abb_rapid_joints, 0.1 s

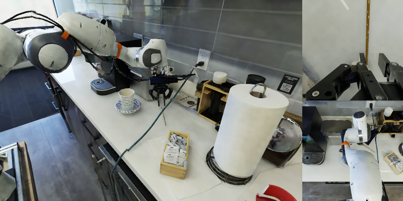R joints 2 52 0 -63 -12 114 -50, 764 -16 47, -2 -18 -98, -84 54 -8, 28. Camera 260 -571 539, 52 67 -53, 80 -61 1
MoveAbsJ [1.7,51.8,0.3,-63.5,-12.0,114.1,-50.2], vmax, fine, tool0;
g_MoveTo 28.1;

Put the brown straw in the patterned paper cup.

MoveAbsJ [1.6,52.6,0.2,-63.3,-12.1,114.8,-50.1], vmax, fine, tool0;
g_MoveTo 28.2;
